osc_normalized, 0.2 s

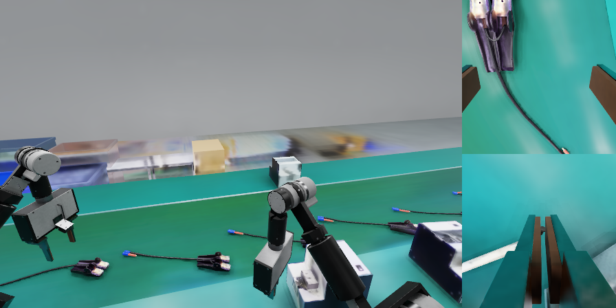R 558 -101 63, 2 1 -100, 82 -57 1, 3. L 648 524 146, 0 0 -100, -99 17 0, 70. Base. Camera 117 -1 626, 94 1 -34, 0 -100 -2

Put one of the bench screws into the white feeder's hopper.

[-0.013, -0.170, 0.175, 0.009, -0.020, -0.047, 1.00, 0.000, 0.000, 0.000, 0.000, 0.000, 0.000, -0.87, 0.000, 0.000, 0.000]
